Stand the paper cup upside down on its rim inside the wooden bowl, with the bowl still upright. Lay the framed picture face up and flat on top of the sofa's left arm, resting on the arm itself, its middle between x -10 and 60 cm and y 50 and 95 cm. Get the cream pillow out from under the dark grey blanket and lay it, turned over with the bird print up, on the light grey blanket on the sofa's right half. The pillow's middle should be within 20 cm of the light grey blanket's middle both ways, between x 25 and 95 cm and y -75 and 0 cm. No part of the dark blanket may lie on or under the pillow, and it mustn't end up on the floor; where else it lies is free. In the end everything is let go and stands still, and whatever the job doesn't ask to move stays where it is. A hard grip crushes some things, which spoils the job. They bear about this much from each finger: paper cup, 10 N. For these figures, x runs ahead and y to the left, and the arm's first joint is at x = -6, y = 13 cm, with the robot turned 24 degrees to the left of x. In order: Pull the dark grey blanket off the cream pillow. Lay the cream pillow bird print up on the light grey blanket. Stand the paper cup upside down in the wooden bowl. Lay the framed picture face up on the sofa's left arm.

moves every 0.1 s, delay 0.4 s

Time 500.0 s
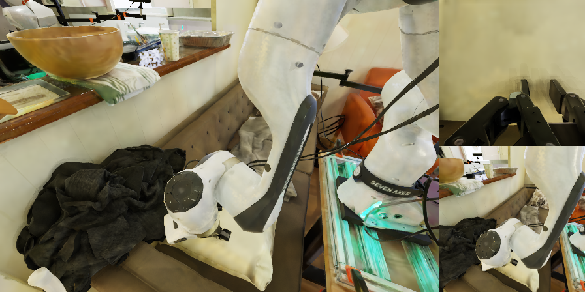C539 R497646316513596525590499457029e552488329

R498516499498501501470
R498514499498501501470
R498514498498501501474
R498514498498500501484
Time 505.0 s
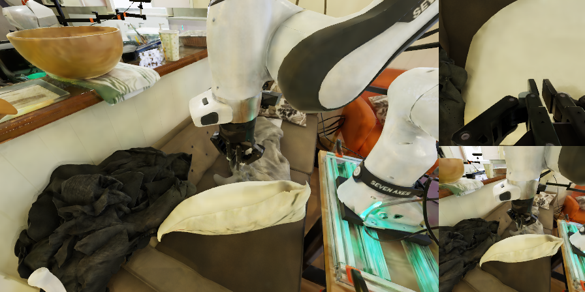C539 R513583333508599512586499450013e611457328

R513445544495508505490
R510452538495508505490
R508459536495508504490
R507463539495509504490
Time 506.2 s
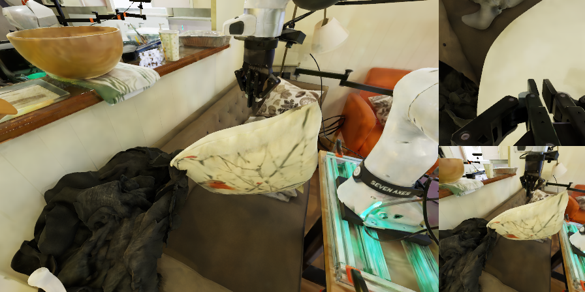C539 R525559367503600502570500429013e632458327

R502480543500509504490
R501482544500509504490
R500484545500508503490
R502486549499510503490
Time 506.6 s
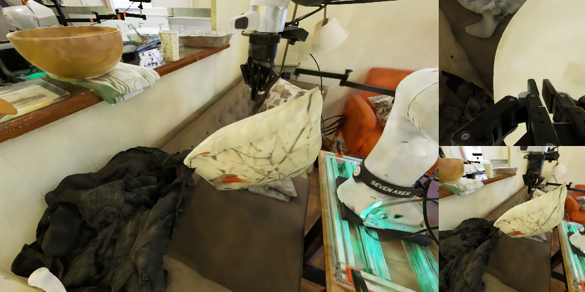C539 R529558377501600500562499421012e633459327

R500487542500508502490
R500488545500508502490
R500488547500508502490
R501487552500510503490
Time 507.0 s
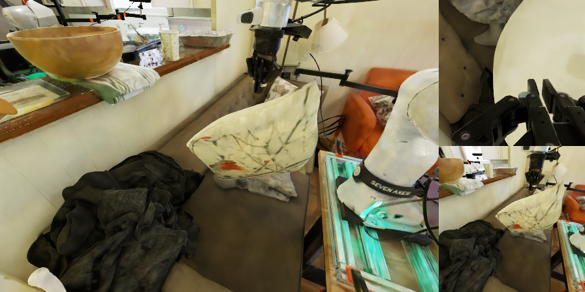C539 R533557390498600499551500414012e632458328

R500487544500508503490
R500487546500509503490
R500487547499509503490
R501487550499510503490
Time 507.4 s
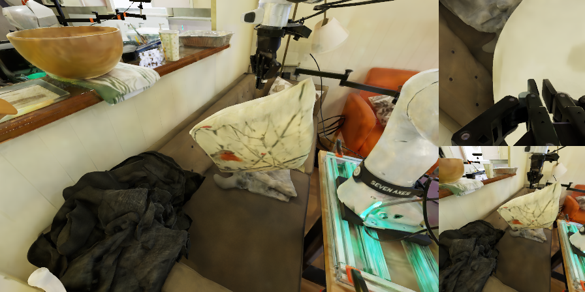C539 R536557400497600499543500410012e629458330

R499487543499509503490
R497487540499508503490
R494487534499507503490
R493486531499506504490
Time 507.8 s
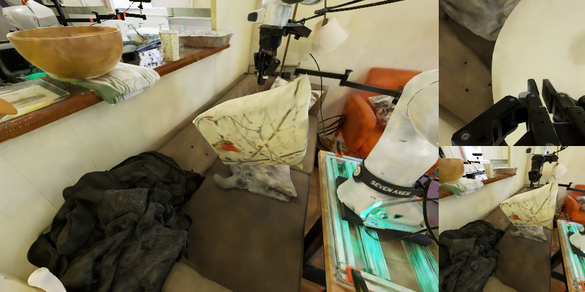C539 R540557413496600499532500405012e625457333

R492486528499505504490
R492486525499505504490
R492486521499504504490
R491486519499503504490
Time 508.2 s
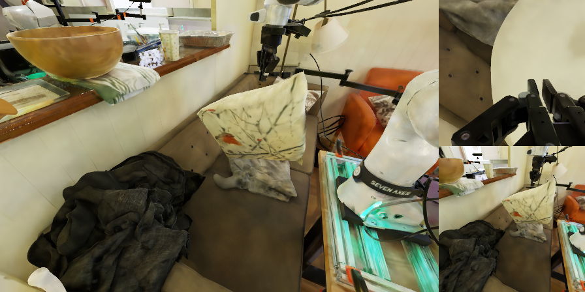C539 R543558423496600499524500403012e621457336

R491486518499503504490
R491486518499502504490
R492486518500502503490
R491486515500502503490
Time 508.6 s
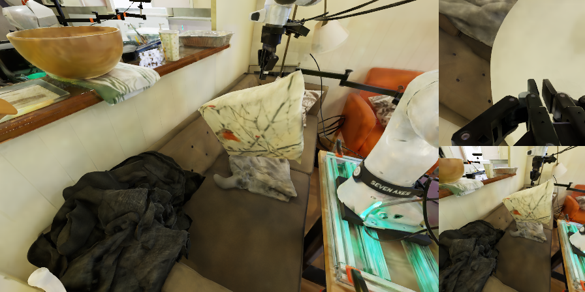C539 R544558428495600499519500402012e619457339

R491486512500501503490
R490486510500500503490
R490485509500500504490
R490485508500500504490
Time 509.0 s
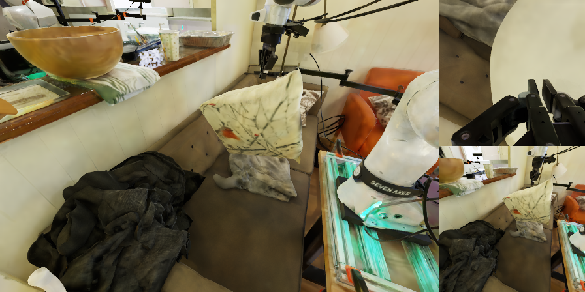C539 R544558431495600499516499401012e618457340

R490485508500500504490
R491487507500500503490
R494491505
R498496501
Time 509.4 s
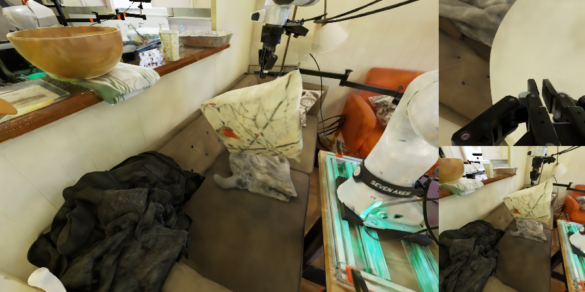C539 R544558432494600499516500401012e617457340

hold
R502502497
R502502497
R501500498
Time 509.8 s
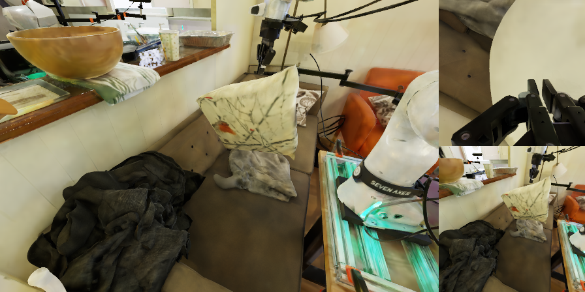C539 R542554434491600500515501401012e617457341

hold
hold
hold
hold
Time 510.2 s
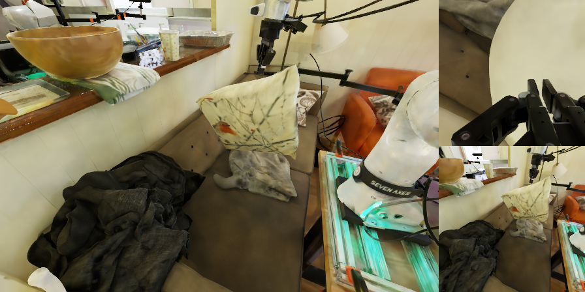C539 R542555434492600499516500401012e616457341

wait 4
R496501511500508500490
R492501524499516501490
R487503535499524501490
R484505544500528500490
R482508548500529499490
R481509550500530499490
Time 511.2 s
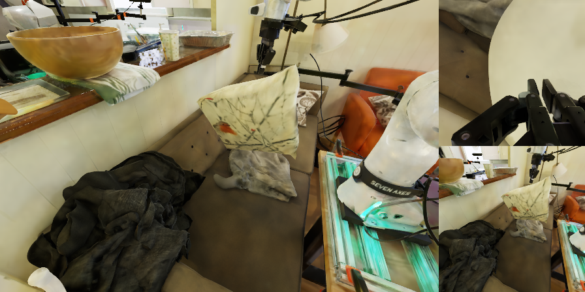C539 R542554434491600499515500401012e616457341

R480509551500530499490
R481509552500531500490
R481509552500531500490
R481509552500531500490
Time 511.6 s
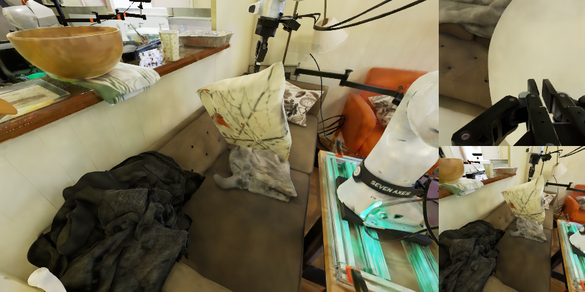C539 R539554444490599499489498401012e609458346

R480510552500531499490
R479510551499531499490
R479511551499530499490
R479512550498530499490
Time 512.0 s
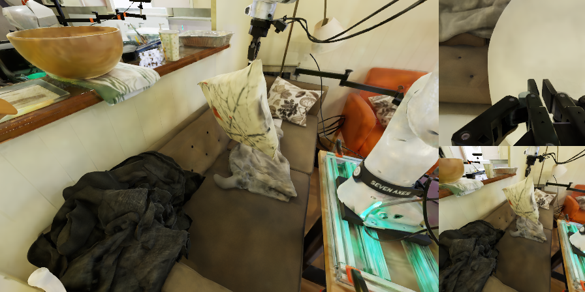C539 R534555456489599501462497408012e600462354

R478513551498530499490
R478513551498531499490
R477514551498531499490
R477514551498530500490
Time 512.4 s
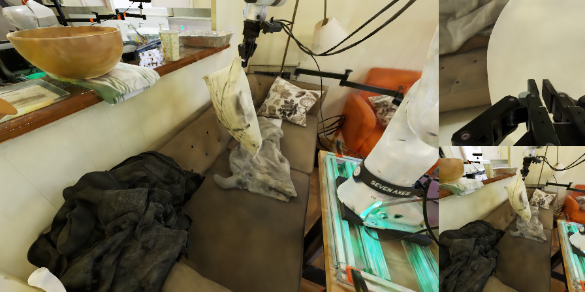C539 R528557469488599503437495422012e591467362

R477517550498529500490
R478519549498529499490
R480525546499527499490
R481530543499525498490
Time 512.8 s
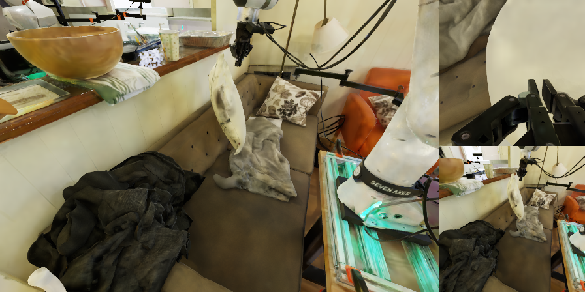C539 R523559479488599503420492440012e584474370

R485540536500519498490
R488547529500515498490
R492544521500511498490
R499548514501508498490
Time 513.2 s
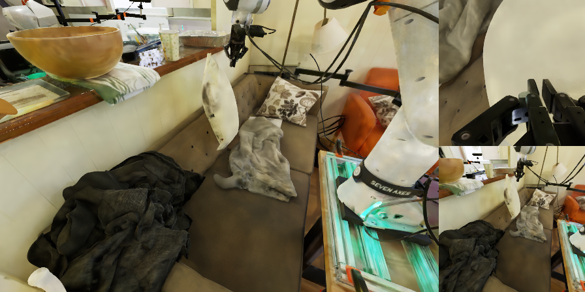C539 R517564492486599503407488466012e577486381

R504550510502506499490
R507550507502505499490
R520549498502504499490
R531548490502503500490
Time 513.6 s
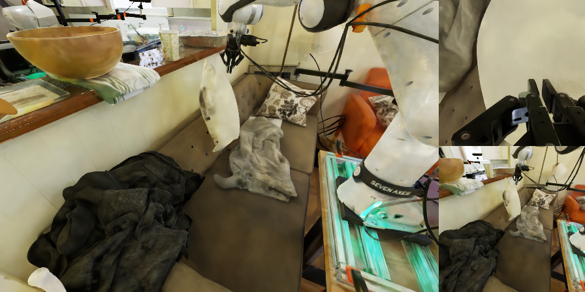C539 R514574498487599503403488478012e573496387

R536543485
R544535477501501501490
R548527471
R553523467501500502490
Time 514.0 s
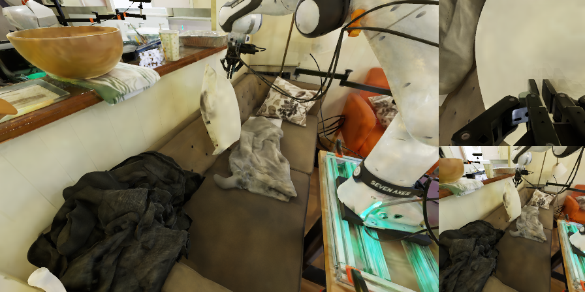C539 R515582501487599505403488481012e573498388

R544519469
R547520470501500501490
R550523470501501501490
R556526470502501501490
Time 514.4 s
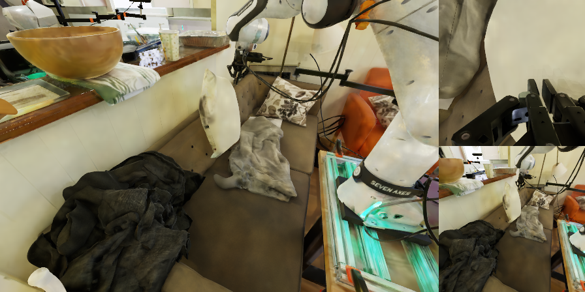C539 R524588500485599507403486482012e575493386

R549525475
R550527475502502501490
R550529476502503502490
R553533475503504503490
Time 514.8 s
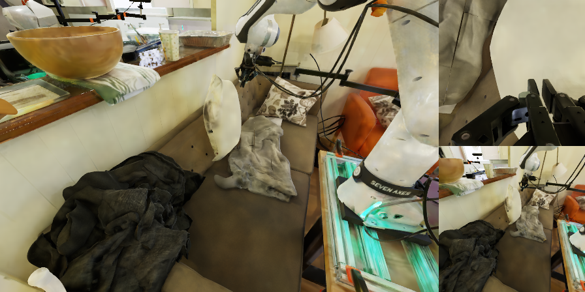C539 R533590494481598507403483481012e579486382

R546529478502503501490
R547530477503504501490
R547530477503504502490
R550533476503504503490
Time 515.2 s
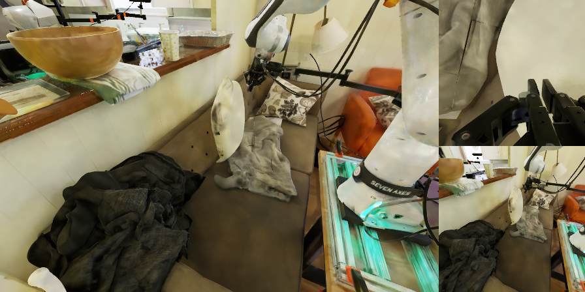C539 R544595489476597508404478482012e584480379

R545529479503504502490
R547529478502505501490
R548530478502506502490
R550533476502506503490
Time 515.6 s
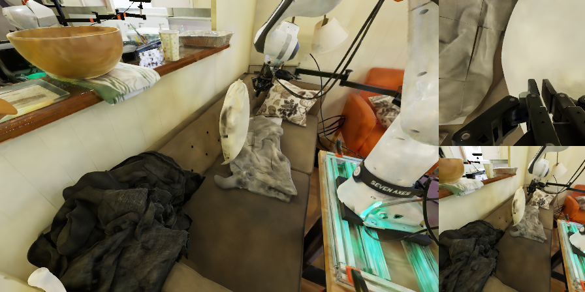C539 R554601486472595510405473484012e588478379

R543528479502505501490
R545531479501507501490
R544532479500510502490
R547537478499512504490
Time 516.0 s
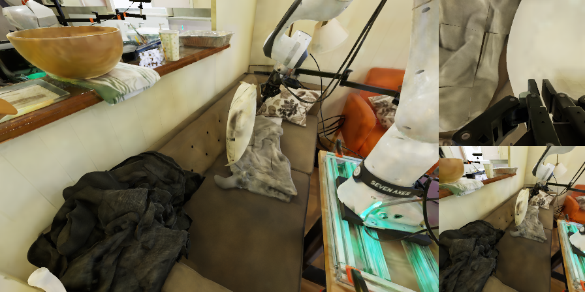C539 R564607482466593513406468486012e592477380

R541533480499510502490
R542538480497511502490
R543542480496512502490
R546548478495514503490
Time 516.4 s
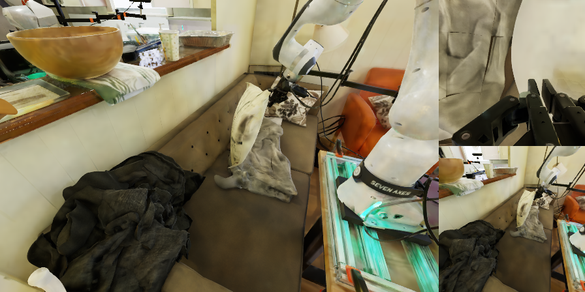C539 R573613479460590516408461491012e597477382

R541545480495511502490
R542547479494512502490
R543549479493513503490
R545552478493514504490
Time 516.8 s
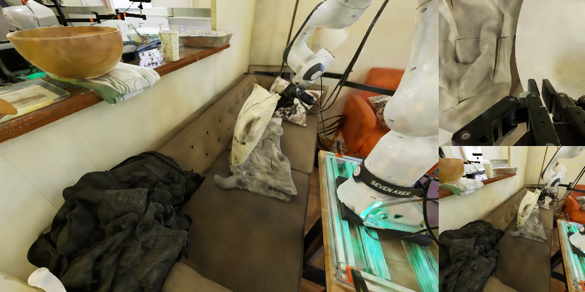C539 R581618477455587520411454499012e601478385

R538546479493511502490
R538548480492512503490
R537550481491513504490
R537553481491514505490
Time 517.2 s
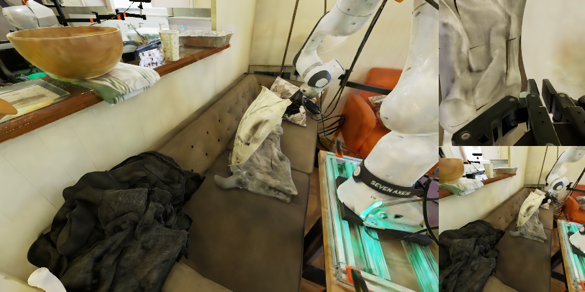C539 R590625475450583523416447510012e605481389

R539558482490515505490
R540562482490515506490
R536560483490514505490
R533561484490513505490
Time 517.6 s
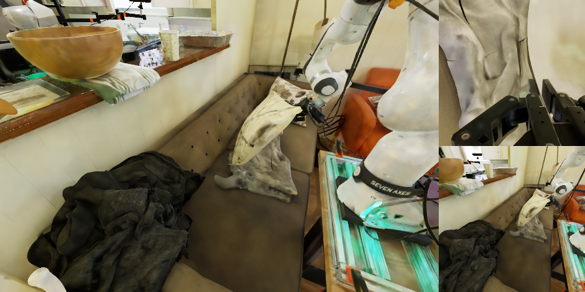C539 R598633473446580525422441521012e610485394

R529559485490512504490
R525556485490511504490
R518547485491508502490
R515543486491507501490
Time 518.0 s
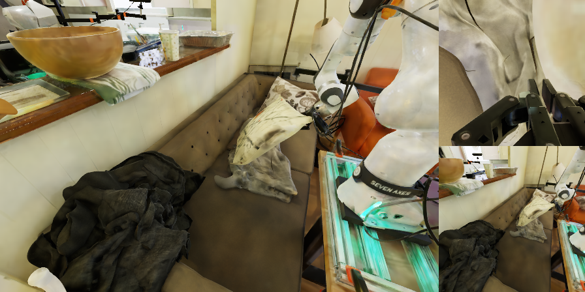C539 R608644471442576529432435534012e616493400

R515541485490507499490
R516541484490507498490
R516539481490507498490
R514536479490506499490
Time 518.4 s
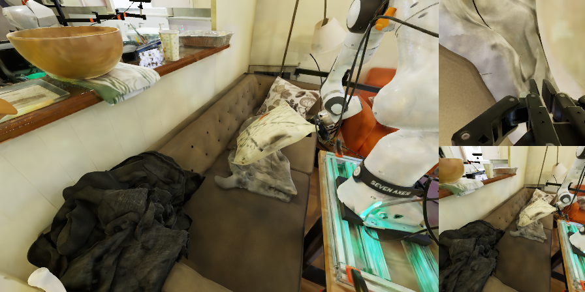C539 R613652470438572531440431541012e621501404

R511533478490505499490
R509531478491504499490
R509531478491504499490
R508531477491504499490
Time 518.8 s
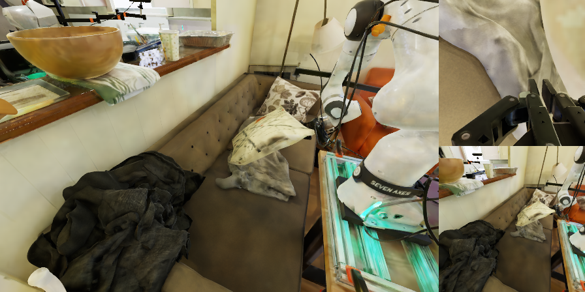C539 R616658472438572532443431545012e623506407

R507529477491504499490
R506527476491503499490
R505525476491503498490
R504524476491502498490
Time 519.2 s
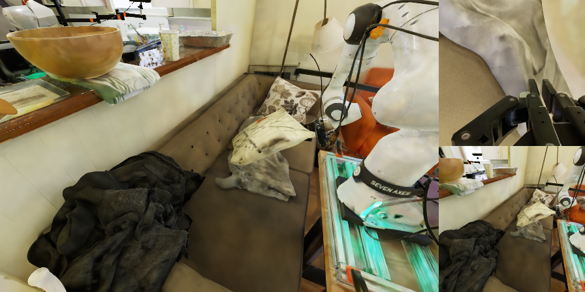C539 R617660472438571533445430546012e624508408

R504523476491502498490
R504523476491502498490
R504521477492501497490
R503517481494500497490
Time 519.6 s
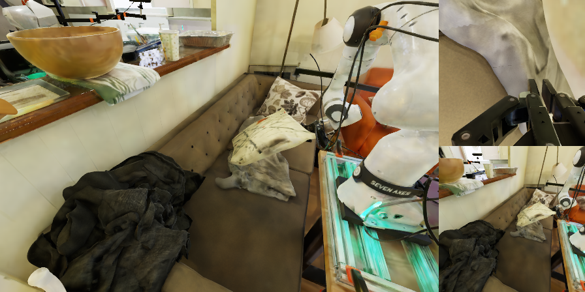C539 R618661472438571533446430547012e625510408

R501509487496499497490
R500503493498498498490
R499499496
R499497498
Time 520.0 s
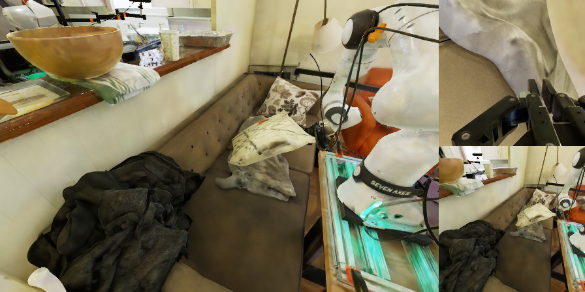C539 R619666469438572531448433552012e625512409

R498497499
R498496500
R498496500
R498496500
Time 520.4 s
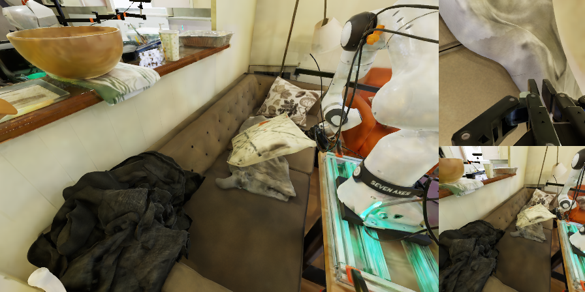C539 R619668466439574529447435554012e625513409

R498496500
R498496500
R498497500
R498497500
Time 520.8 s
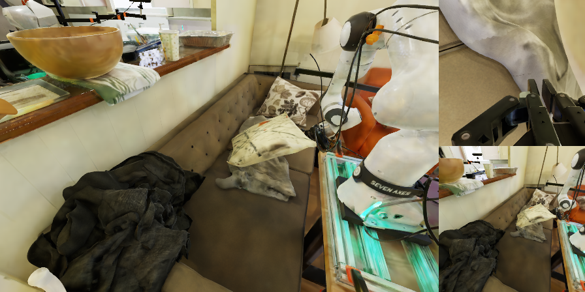C539 R619668466440575528446436554012e624513409

R498497500501500501518
R498498500501500501518
R499498501501500501517
R500498501501501501509
R502497502
R502497502
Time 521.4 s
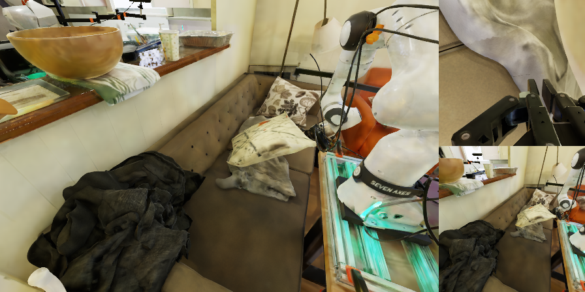C539 R619668466440575528445436554017e624512409

R502498502
R502498502
R502499502
R502499502
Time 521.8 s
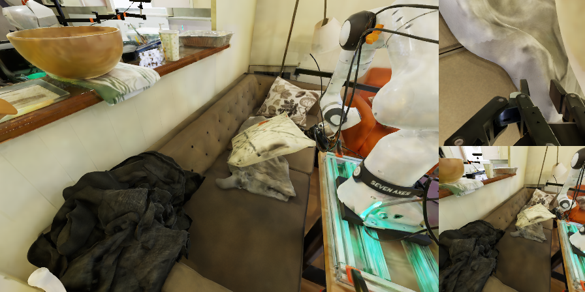C539 R618668465440575528445436554030e624512409

R501499502
R505512501500501499500
R509524500499500498500
R513534498498500496500
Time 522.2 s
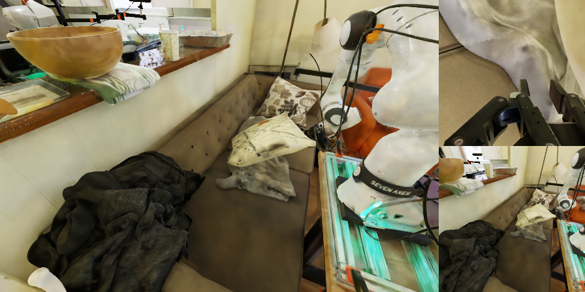C539 R619667466440575528445436554030e624512409

R518541497497500494500
R526539495496500492500
R532534494496499490500
R540522493495499488500
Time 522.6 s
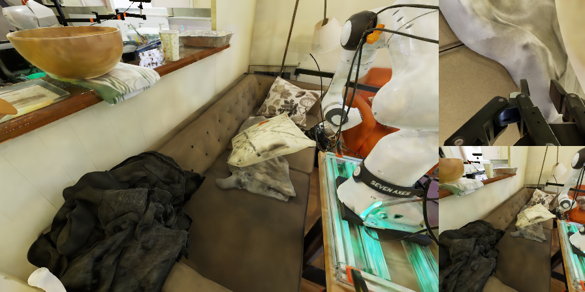C539 R620668465440574529446435554030e625513409

R545513491495499486500
R545503489494498486500
R542495487493498485500
R532482488492498486500
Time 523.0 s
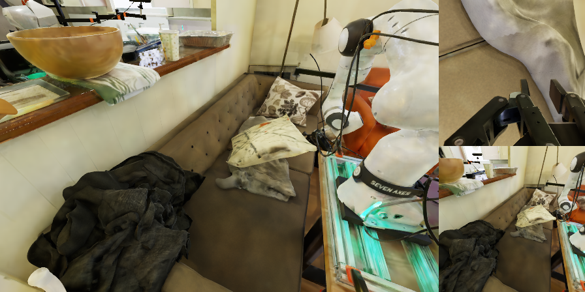C539 R626675462443578527444439556030e625517410

R526470488491499486500
R518457490491499486500
R513448491491500486500
R508459493492500489500
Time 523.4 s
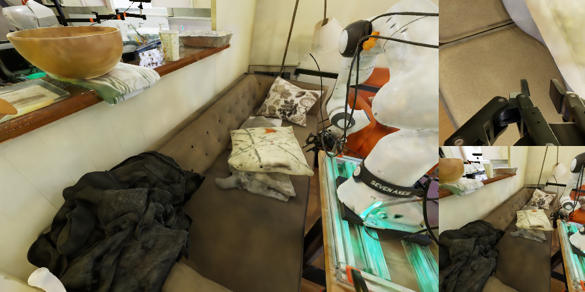C539 R638675460452584525438447557030e625516410

R505474493494501492500
R505489493495501494500
R509500493496501495500
R511504494496501495500
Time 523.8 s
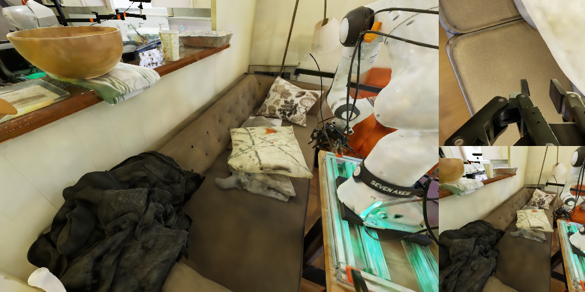C539 R643664458460590520432457559030e620507407

R511504497497501495500
R508503500497501496500
R504503501498500497500
R502503502
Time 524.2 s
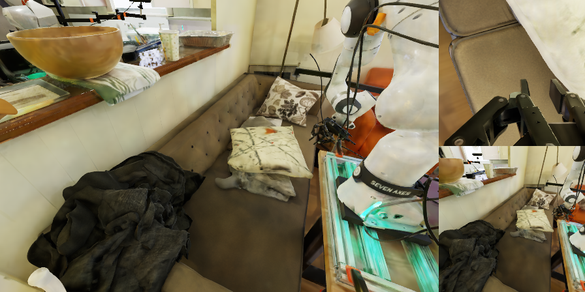C539 R642659457462591518431459560030e617501405

R501503502
R501503502
R502503501
R502503502
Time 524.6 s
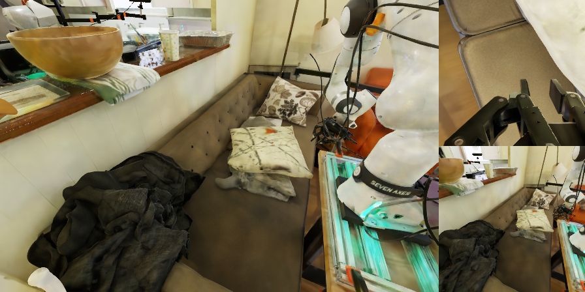C539 R644659456465592517430463561030e617501405

R502502503
R501501503
R500500503
hold
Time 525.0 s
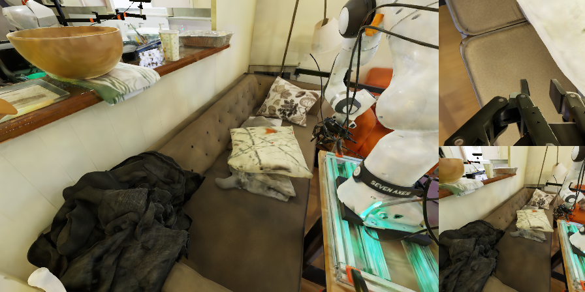C539 R644659456466593516430464561030e616501405

hold
hold
hold
hold
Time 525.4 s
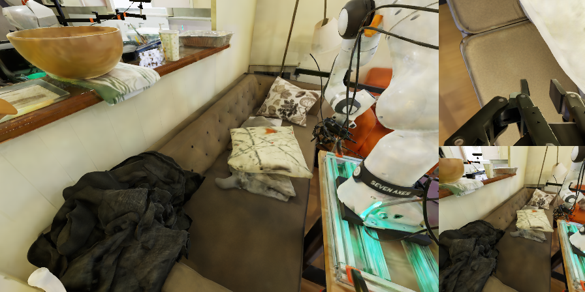C539 R644659457467593516429464561030e615502405

R491479499497507498500
R482458499494515496500
R474438498491520493500
R465422495490522492500
R469436491493516494500
R467437486493517496500
R469438482492518497500
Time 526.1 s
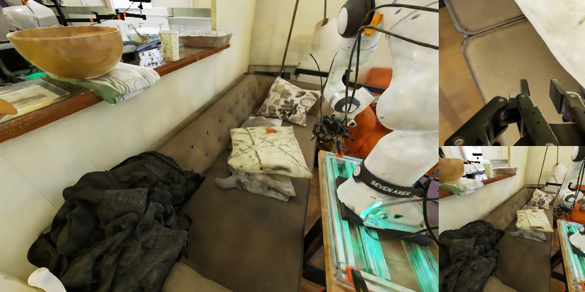C539 R644658458468594515433466566030e615501405

R466437481492519500500
R457434483493519503500
R446437482494517510540
R440441480494515515540
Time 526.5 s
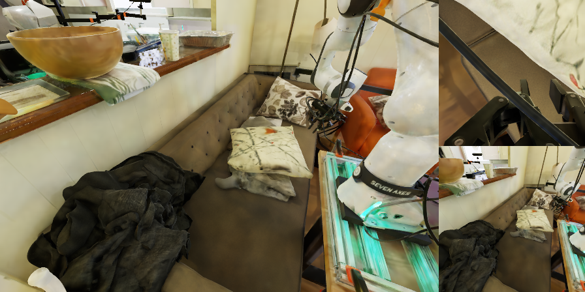C539 R635639461479597511445479581030e603487394

R441450480496511519540
R445457480497508520540
R448463481498506520536
R463474483498504515526
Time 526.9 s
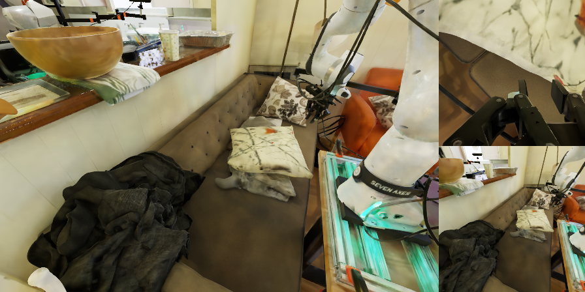C539 R624622460480598508461484591038e599476382

R460475486499504516517
R455475487500504517507
R448473488500505520500
R458477489500504516500
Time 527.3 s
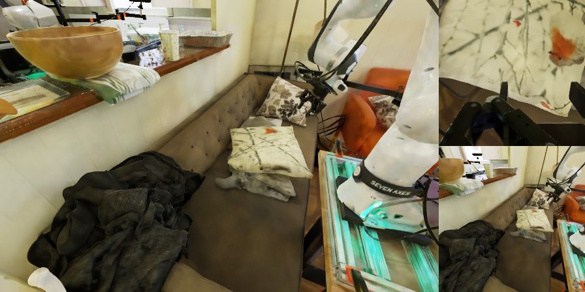C539 R610611458465593507471482594076e603469373

R457476489501504516500
R455474489501504517500
R449471489501504520500
R460476490501503516500
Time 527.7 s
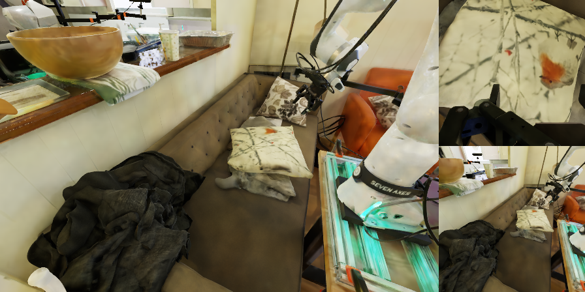C539 R600606457453588508477479595088e605467370

R460476490501503516500
R457475490501503518500
R451473490502503520500
R448473491502504521500
